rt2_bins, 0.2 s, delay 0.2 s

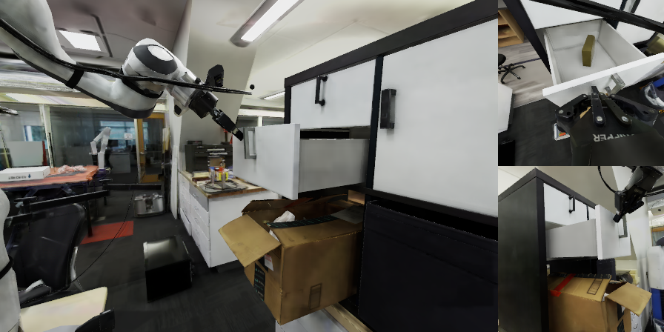R 529 95 537, 71 -25 -66, -35 -94 -1, 0. Camera 256 -471 533, 47 87 -14, 88 -47 0

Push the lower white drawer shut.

0 120 128 127 129 129 128 255
